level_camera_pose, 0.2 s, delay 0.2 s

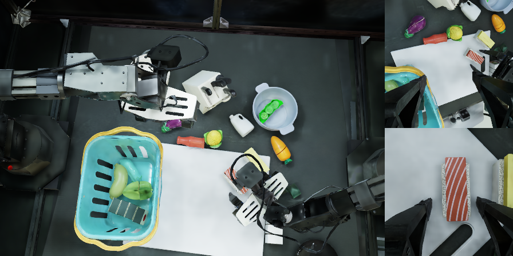R 130 957 126, -40 81 44, 75 1 66, 59. L -36 740 240, 31 95 5, 93 -29 -23, 64. Camera 980, 0 96 29, 100 0 0
R532739282460581544575501566059 L491685310531595505593471477064

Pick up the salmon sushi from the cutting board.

R533740282461581544575500566033 L494687309522597500597478507064
